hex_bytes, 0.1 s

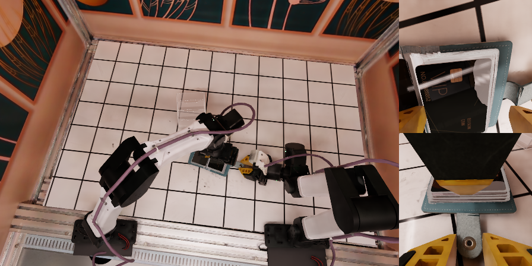R 159 852 203, -86 44 27, 32 3 95, 20. L 78 838 230, 22 97 -9, 91 -23 -33, 68. Camera 868, 1 93 36, 100 -1 0

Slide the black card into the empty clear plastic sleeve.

800800800800800800E518008008008008008004F8
